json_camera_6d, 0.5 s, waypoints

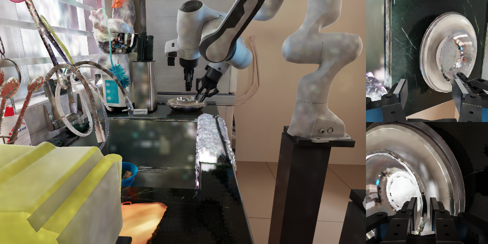R 84 -119 1184, -50 83 24, 87 47 15, 16. L 22 -162 991, -1 58 82, 1 -82 58, 50. Camera 296, 0 -96 -29
{"right": {"position": [0.084, -0.119, 1.184], "rotation": [-0.011, -0.287, 0.958, 0.868, 0.473, 0.152], "gripper": 0.016}, "left": {"position": [0.022, -0.162, 0.991], "rotation": [-1.000, -0.010, -0.004, 0.006, -0.816, 0.577], "gripper": 0.050}}

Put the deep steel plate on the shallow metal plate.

{"right": {"position": [0.088, -0.127, 1.182], "rotation": [-0.013, -0.282, 0.959, 0.869, 0.471, 0.150], "gripper": 0.016}, "left": {"position": [0.022, -0.163, 0.991], "rotation": [-1.000, -0.011, -0.005, 0.006, -0.816, 0.578], "gripper": 0.050}}
